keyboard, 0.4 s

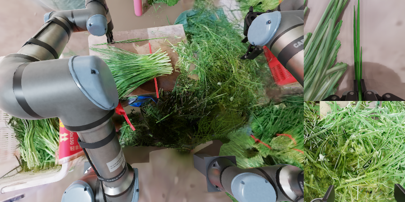R 441 557 371, 0 100 0, 20 0 98, 87. L -223 725 532, 0 100 0, -16 0 99, 7. Camera 738, 2 98 22, 100 -2 0

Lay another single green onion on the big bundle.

L> a2 r59 w13
